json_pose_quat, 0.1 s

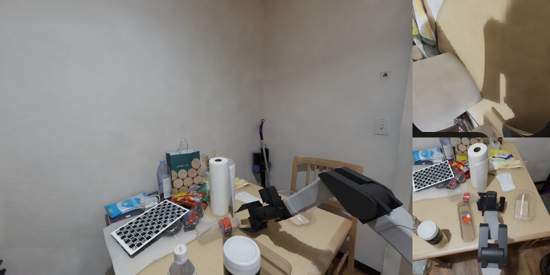R 628 -64 39, 82 4 -57, -57 18 -80, 64. Camera 164 455 525, 79 -60 -14, -61 -79 -4
{"arm": {"position": [0.628, -0.064, 0.039], "rotation": [0.366, -0.575, 0.675, -0.282], "gripper": 0.064}}

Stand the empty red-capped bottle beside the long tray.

{"arm": {"position": [0.630, -0.058, 0.038], "rotation": [0.362, -0.578, 0.675, -0.282], "gripper": 0.065}}
